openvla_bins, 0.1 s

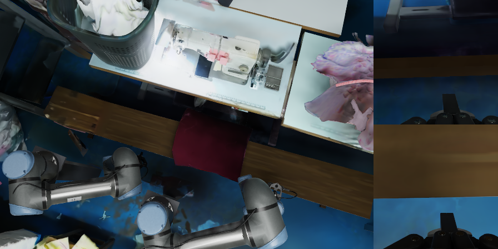R 471 399 1696, 14 -2 99, 95 28 -12, 0. L -292 192 1875, 22 -58 79, 96 29 -5, 0. Camera 2155, 0 -20 -98

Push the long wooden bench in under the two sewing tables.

128 128 128 128 128 128 0 127 127 133 131 129 127 0
